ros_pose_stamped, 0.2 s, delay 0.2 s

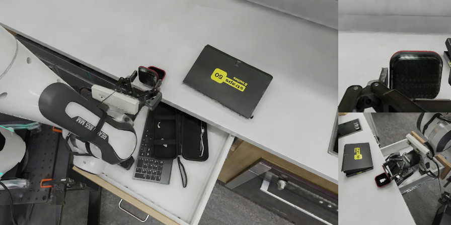R 510 185 59, 48 87 -7, 88 -48 2, 81. Camera 557 -244 658, 2 44 -90, 100 -6 -1
pose: {position: {x: 0.5101, y: 0.1848, z: 0.0593}, orientation: {x: -0.626, y: -0.376, z: -0.591, w: 0.342}}
gripper: {position: 0.0813}

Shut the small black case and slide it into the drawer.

pose: {position: {x: 0.5056, y: 0.1843, z: 0.0554}, orientation: {x: -0.633, y: -0.376, z: -0.581, w: 0.346}}
gripper: {position: 0.0816}
